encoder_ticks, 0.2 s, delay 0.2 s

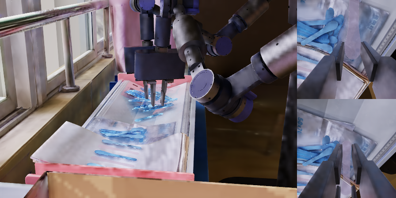R joints 143 -104 -90 -65 -1 118 92, 471 -45 91, -5 9 -99, -91 -42 1, 13. L joints 40 97 -42 -83 -35 111 -7, 433 41 97, 7 -10 -99, -91 -40 -2, 22. Camera 316 1157 471, 12 -94 -31, -99 -13 0
3672,860,1021,1308,2039,3390,3095,13,2501,3149,1570,1105,1652,3306,1963,22

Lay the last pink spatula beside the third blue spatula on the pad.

3672,860,1021,1308,2040,3390,3096,30,2501,3149,1570,1105,1652,3306,1963,17
